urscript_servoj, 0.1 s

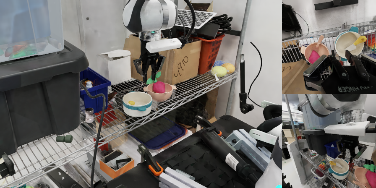R joints 3 31 -12 -111 10 142 -10, 618 -88 142, 0 1 -100, 9 100 1, 38. Camera -100 467 555, 72 -51 -47, -58 -81 0
servoj([0.0515, 0.5493, -0.2042, -1.9314, 0.1705, 2.4836, -0.1816])
rq_move(144)

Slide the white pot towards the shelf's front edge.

servoj([0.0504, 0.5640, -0.2065, -1.9105, 0.1672, 2.4768, -0.1798])
rq_move(145)
